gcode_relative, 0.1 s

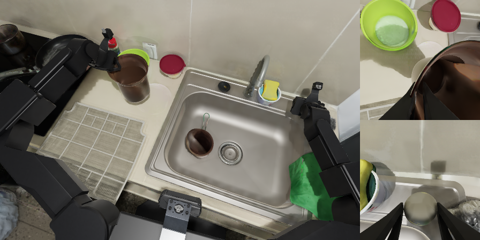R 750 -388 90, 76 -1 -65, -1 -100 0, 48. L 646 359 215, 41 -29 -87, -16 -96 25, 9. Base. Camera 151 -12 860, 45 11 -88, 24 -97 0

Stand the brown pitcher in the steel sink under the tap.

T1 G91 G1 X0.0 Y0.0 Z0.0 A0.0 B0.0 C0.0 S41.4
T2 G91 G1 X1.4 Y-0.6 Z2.9 A-0.2 B-0.6 C0.0 S0.0
